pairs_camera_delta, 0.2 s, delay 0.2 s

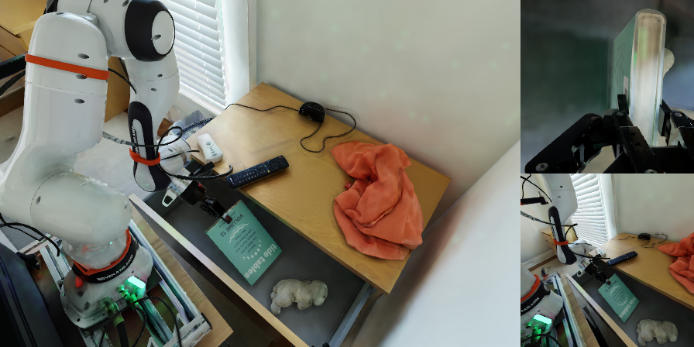R -112 152 991, 72 65 24, 44 -15 -89, 26. Camera 807, 1 -59 -80

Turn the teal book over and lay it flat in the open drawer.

position x=-12 y=+16 z=-10 rotation rx=-2.6 ry=+0.3 rz=+2.1 grip=-25
